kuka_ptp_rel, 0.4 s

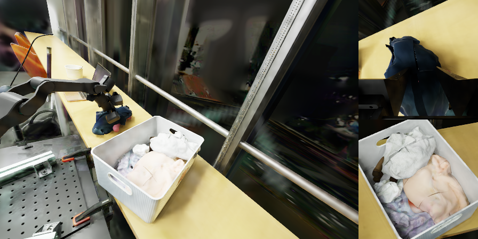R joints 36 144 129 -40 7 40, 513 354 84, 53 25 -81, -1 -95 -30, 55. Camera 292 -401 545, 61 63 -48, 78 -58 22

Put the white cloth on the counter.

PTP_REL {A1 -0.23, A2 -10.73, A3 -6.17, A4 -4.27, A5 0.18, A6 -0.52}
GRIP(58.0)
